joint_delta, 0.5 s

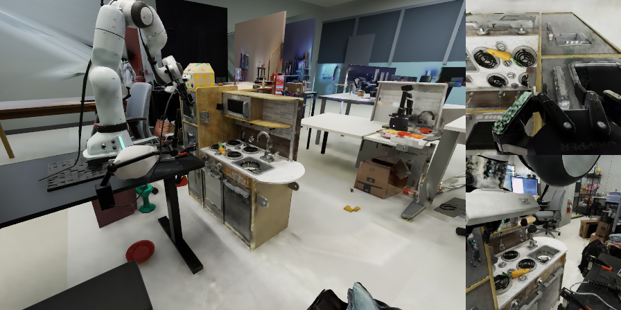R joints 1 18 29 -126 -52 157 69, 545 310 338, 41 3 -91, -6 100 0, 52. Camera -111 -1161 590, 53 76 -38, 82 -58 0

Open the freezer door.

R511509489515484500514501
